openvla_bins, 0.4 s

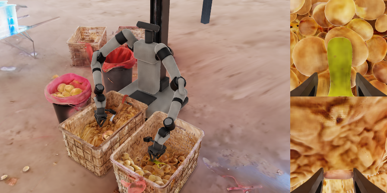R -318 197 1796, -11 94 33, 47 34 -81, 36. L 59 384 1577, -17 87 46, 73 -20 65, 46. Base. Camera 1364, 0 -83 -56

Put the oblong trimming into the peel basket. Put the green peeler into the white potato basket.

131 145 138 129 128 126 166 128 129 129 128 128 127 141 128 128 128
